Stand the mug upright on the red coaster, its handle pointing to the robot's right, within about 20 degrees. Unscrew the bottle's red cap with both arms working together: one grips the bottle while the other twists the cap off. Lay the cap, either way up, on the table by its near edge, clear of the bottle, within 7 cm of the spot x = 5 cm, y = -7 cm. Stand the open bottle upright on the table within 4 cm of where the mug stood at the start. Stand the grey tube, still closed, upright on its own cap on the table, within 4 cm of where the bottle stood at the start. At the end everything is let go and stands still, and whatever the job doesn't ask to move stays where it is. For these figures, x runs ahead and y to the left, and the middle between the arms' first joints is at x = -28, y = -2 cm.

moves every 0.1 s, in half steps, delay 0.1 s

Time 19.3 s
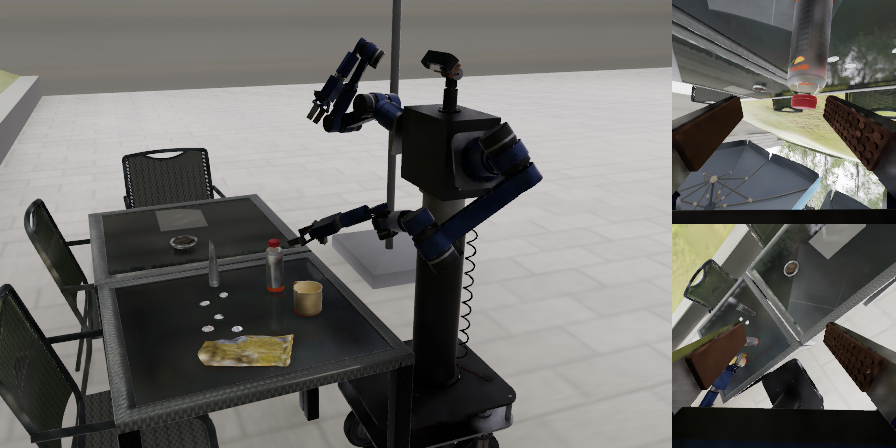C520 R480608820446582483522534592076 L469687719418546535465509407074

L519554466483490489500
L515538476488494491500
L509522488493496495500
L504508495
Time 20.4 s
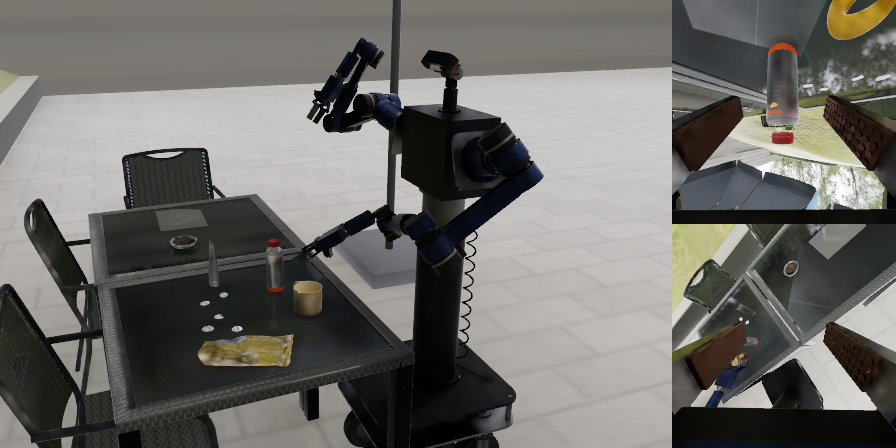C520 R480608820446582483522534591076 L472698712420555522473499404074

R492478499496512492500
R489470494496516492500
R483464487497518490500
R478462479496520488500
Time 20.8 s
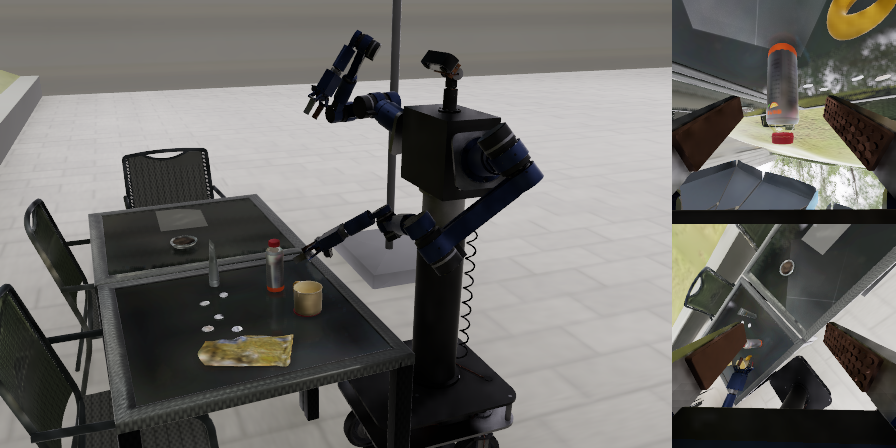C520 R478602819449585485533535587076 L472698712420555522473499404074

R473460469497522486500
R465462455497524486500
R458468440497526486500
R452478423497526486500
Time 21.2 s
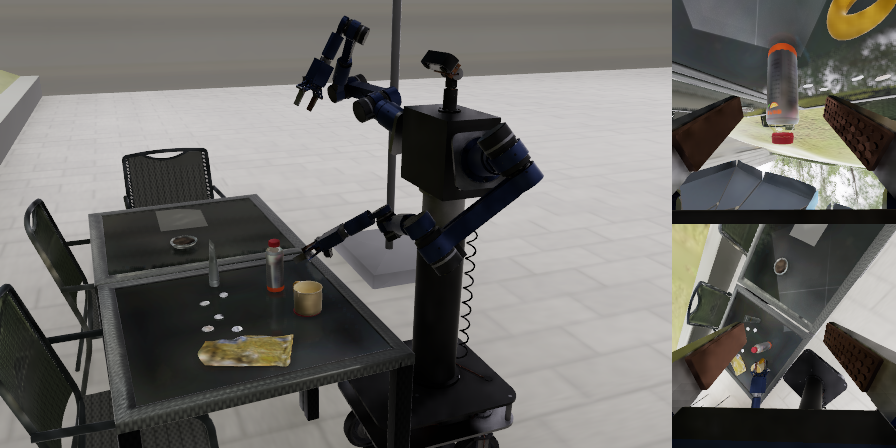C520 R471593810456589490552535578076 L472698712420555522473499404074

R445492407499526485500
R441510393499526485500
R439532382499526485500
R438556373500524483500
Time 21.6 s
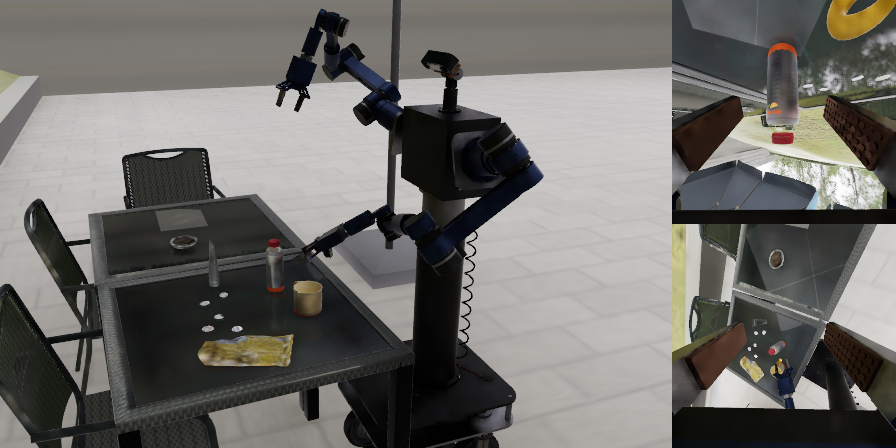C520 R458593788464593495571531563076 L472698712420555522473499404074

R443580366500524483500
R452606365500524483500
R466624368500522483500
R479642373501522481500
